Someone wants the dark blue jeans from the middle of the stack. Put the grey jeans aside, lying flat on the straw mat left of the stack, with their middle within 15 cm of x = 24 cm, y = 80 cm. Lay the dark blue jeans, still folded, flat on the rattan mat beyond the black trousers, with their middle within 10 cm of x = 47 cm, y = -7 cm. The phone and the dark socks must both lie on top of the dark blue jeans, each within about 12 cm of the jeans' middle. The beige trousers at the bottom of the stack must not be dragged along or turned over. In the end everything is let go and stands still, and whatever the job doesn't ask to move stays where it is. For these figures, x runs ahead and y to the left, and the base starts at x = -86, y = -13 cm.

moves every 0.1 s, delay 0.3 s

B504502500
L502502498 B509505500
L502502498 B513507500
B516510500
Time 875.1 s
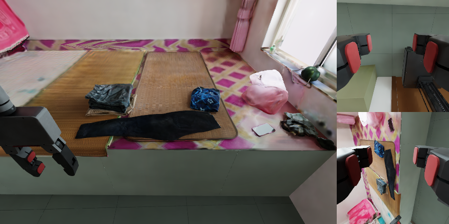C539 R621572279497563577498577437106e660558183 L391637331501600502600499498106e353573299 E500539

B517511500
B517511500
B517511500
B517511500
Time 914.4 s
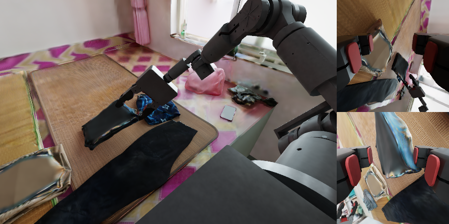C540 R451636422429570507570571494106e559516368 L305614291503550587502413550106e356589166 E460540

B505480501
B506480500
B506480500
B506480500
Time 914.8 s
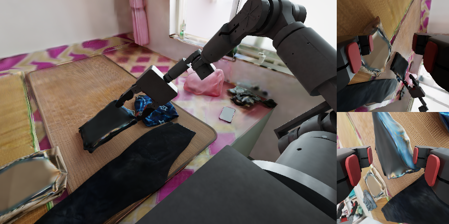C540 R447637419429570507570571493106e555517365 L301615289504550587503413550106e350589165 E460540

B505480501
B505481501
B505481501
B505481500
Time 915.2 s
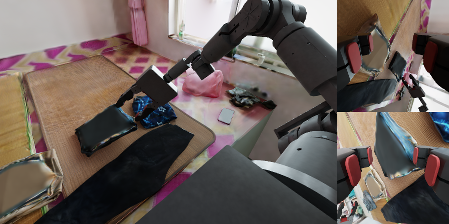C540 R449636419429570507570571494106e557515366 L303613289503550587503413550106e353588164 E460540

B505481500
B505480501
B504485501
B503490500
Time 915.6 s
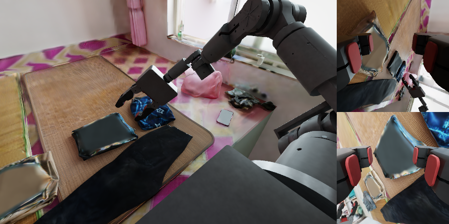C540 R445638417429570508570571493106e552518362 L297616289505550587503413550106e346590163 E460540

B502494500
hold
hold
hold
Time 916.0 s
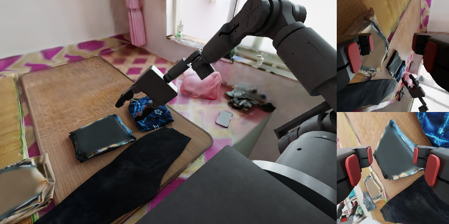C540 R449636414429570507570571494106e557515360 L303613284504550587503413550106e352588159 E460540

hold
R506501501501501499500
R512501502502502497500
R527501505504504494500
R540502508505506492500
R553502511507508490500
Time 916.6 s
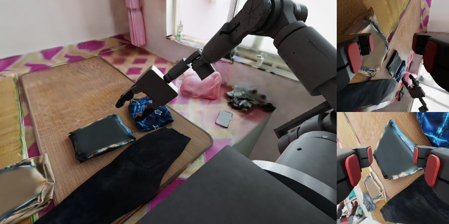C540 R450636414430571508570571493106e558514359 L303613284504550587503413550106e352588159 E460540

R562503513509509488500
R566503514509509487500
R566502514509510487500
R566502514509510487500e528483487
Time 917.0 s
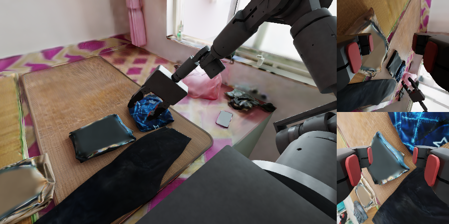C540 R468637417440578520578562491106e563504353 L303613284504550587503413550106e352588159 E460540

R567503514509510487500e540493499
R567503515509510487500
R567504513508510487500
R567504513509510487500e521504505
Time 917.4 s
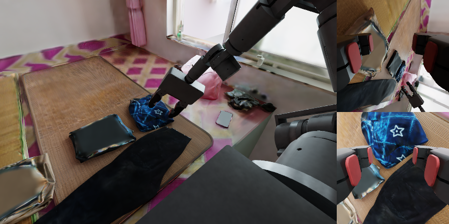C540 R497639422461584538587547487106e572495346 L303613284504550587503413550106e352588159 E460540

R566503513509510487500e514505506
R565502514509509487500
R566504513509509487500
R567504513509510487500
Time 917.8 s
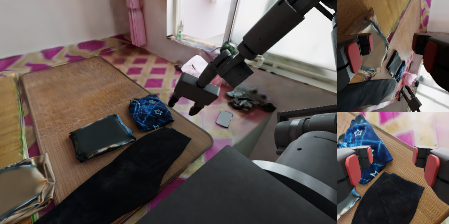C540 R525640427484584552592532478106e582496347 L303613284504550587503413550106e352588159 E460540

R566504513509510487500
R567505513509510487500
R567505513508509486500
R566505512508509486500
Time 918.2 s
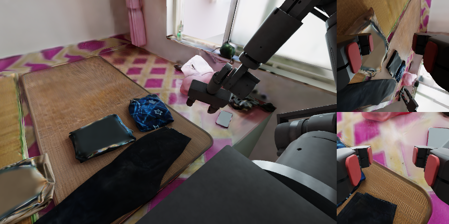C540 R553642432507577563593518467106e579498350 L303613284504550587503413550106e352588159 E460540

R565505512508509487500
R548512509506507490500
R532518506504505493500
R516528502502502497500e487535519
